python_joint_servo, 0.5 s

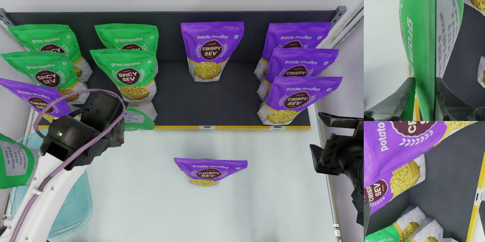R joints -11 77 91 -59 4 81, 352 -349 328, 69 -20 -69, -71 -2 -70, 84. L joints -26 106 120 -88 -22 -116, 373 164 270, 40 23 -89, 91 0 41, 15. Camera 181 -22 902, 32 2 -95, 2 -100 -1
right.servo_j([-0.195, 1.342, 1.594, -1.026, 0.069, 1.420])
right.gripper.move(0.084)
left.servo_j([-0.458, 1.851, 2.091, -1.528, -0.387, -2.018])
left.gripper.move(0.015)

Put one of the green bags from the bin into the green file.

right.gripper.move(0.086)
left.servo_j([-0.451, 1.858, 2.086, -1.520, -0.373, -2.006])
left.gripper.move(0.000)
